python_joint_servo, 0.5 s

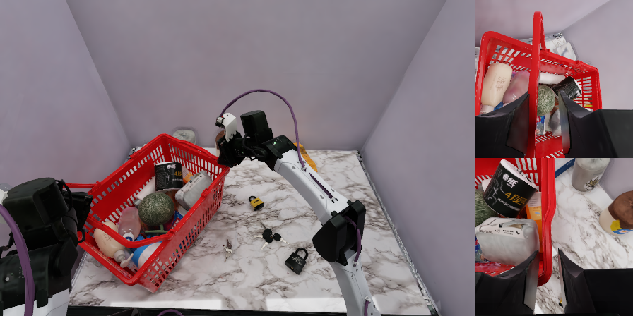R joints 34 132 139 -38 -22 -13, 477 88 257, 44 76 -48, 86 -51 -1, 26. L joints 17 46 74 -52 -20 -54, 220 407 362, 71 59 -39, 66 -38 65, 33. Camera -79 30 826, 70 1 -72, 2 -100 1
right.servo_j([0.595, 2.295, 2.419, -0.666, -0.383, -0.228])
right.gripper.move(0.026)
left.servo_j([0.302, 0.810, 1.295, -0.907, -0.354, -0.949])
left.gripper.move(0.033)

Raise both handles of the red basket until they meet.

right.servo_j([0.597, 2.311, 2.436, -0.677, -0.391, -0.232])
left.servo_j([0.302, 0.810, 1.294, -0.907, -0.353, -0.949])
left.gripper.move(0.032)
